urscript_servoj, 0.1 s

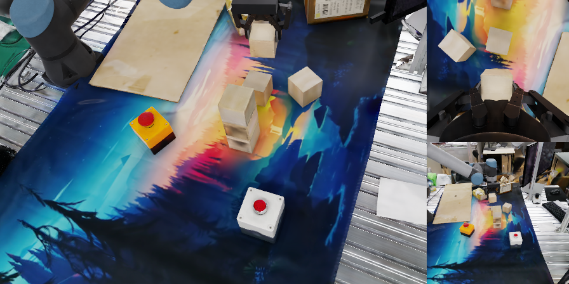R joints -174 -71 106 -124 -90 81, 542 187 112, -1 -1 -100, -97 -25 1, 57. Camera 853 -436 770, -37 39 -84, 88 45 -18
servoj([-3.0426, -1.2384, 1.8426, -2.1638, -1.5742, 1.4218])
rq_move(83)

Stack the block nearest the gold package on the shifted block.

servoj([-3.0436, -1.2493, 1.8376, -2.1538, -1.5742, 1.4209])
rq_move(203)
